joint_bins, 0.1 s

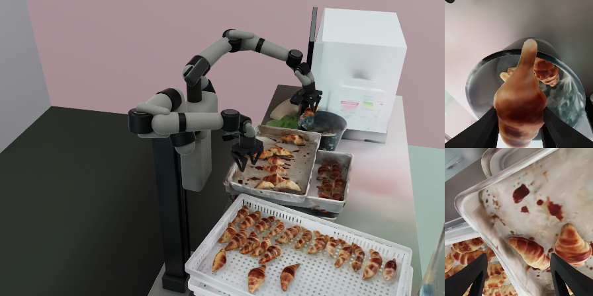R joints -112 89 -91 -127 4 -32 -83, 298 -205 344, 5 -3 -100, 49 87 0, 59. L joints -110 63 -102 -83 9 -24 -63, 470 311 321, 18 -2 -98, -84 52 -17, 36. Torso joints 707. Base. Camera 565 -1492 1318, -22 79 -56, 96 27 0

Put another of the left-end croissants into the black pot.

138 127 141 121 128 128 128 171 131 128 130 132 132 131 129 99 128 128 128 128
